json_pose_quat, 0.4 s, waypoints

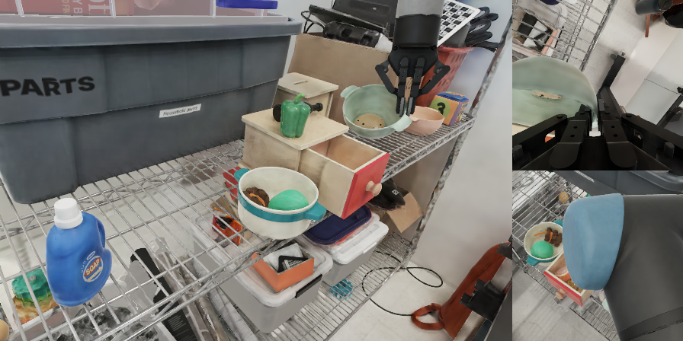R 621 -255 153, -24 12 -96, -86 -49 15, 6. Camera 360 371 346, 62 -60 -51, -65 -75 9
{"arm": {"position": [0.621, -0.255, 0.153], "rotation": [0.010, 0.852, -0.505, -0.136], "gripper": 0.006}}

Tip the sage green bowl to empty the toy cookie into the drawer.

{"arm": {"position": [0.611, -0.247, 0.168], "rotation": [0.052, 0.852, -0.512, -0.094], "gripper": 0.000}}
